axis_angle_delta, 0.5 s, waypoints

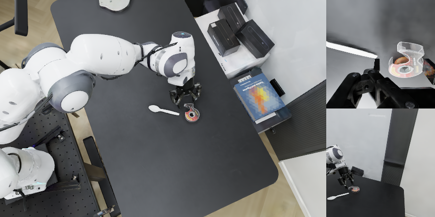R 682 -7 39, -11 -49 -86, 99 -16 -4, 67. Camera 419 -283 1103, 14 27 -95, 90 -43 1

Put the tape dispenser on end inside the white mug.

position: 1.2 0.3 -2.4; rotation: -0.02 -0.97 -0.24 2.3; gripper: 6.6
